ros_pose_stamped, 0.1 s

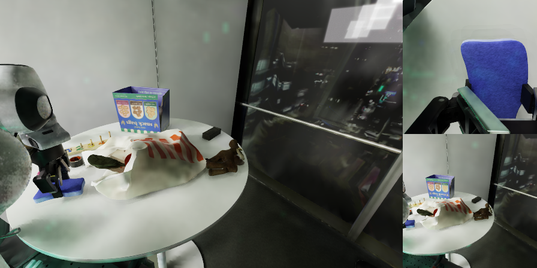R 234 212 39, 2 1 -100, 76 65 2, 57. Camera 33 -321 426, 84 33 -43, 39 -92 4
pose: {position: {x: 0.2336, y: 0.2122, z: 0.0392}, orientation: {x: 0.419, y: 0.908, z: 0.007, w: 0.006}}
gripper: {position: 0.0575}

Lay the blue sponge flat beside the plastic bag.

pose: {position: {x: 0.2297, y: 0.2116, z: 0.0124}, orientation: {x: 0.421, y: 0.907, z: 0.003, w: 0.000}}
gripper: {position: 0.0172}
